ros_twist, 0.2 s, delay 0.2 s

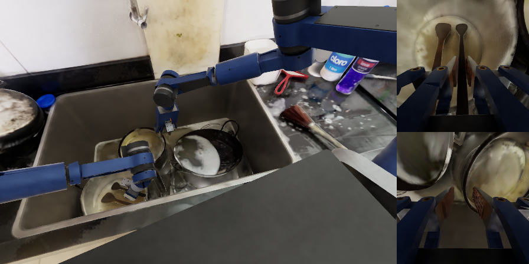R 544 -66 -180, 13 17 -98, -4 98 17, 32. L 357 139 -240, 31 30 -90, 69 -72 0, 12. Base. Head -21 55. Camera 17 -23 532, 54 -21 -81, -38 -92 -1

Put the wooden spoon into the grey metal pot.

right_twist: {linear: {x: 0.000, y: 0.000, z: 0.000}, angular: {x: 0.00, y: 0.00, z: 0.00}}
right_gripper: {position: 0.033}
left_twist: {linear: {x: 0.002, y: 0.001, z: -0.001}, angular: {x: 0.00, y: 0.00, z: 0.00}}
left_gripper: {position: 0.034}
cmd_vel: {linear: {x: 0.000, y: 0.000}, angular: {z: 0.00}}
head: {pan: 0.00, tilt: 0.00}
